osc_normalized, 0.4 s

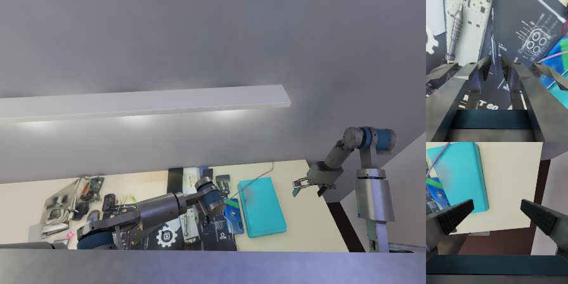R 414 -387 191, -1 -1 -100, 1 -100 1, 92. L 354 21 23, -1 0 -100, 57 -82 0, 22. Base. Camera 55 0 958, 64 -1 -77, 1 -100 2

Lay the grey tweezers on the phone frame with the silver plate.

[0.000, 0.000, 0.000, 0.000, 0.000, 0.000, -0.97, -0.005, 0.018, -0.040, 0.001, -0.001, -0.003, 0.49, 0.000, 0.000, 0.000]
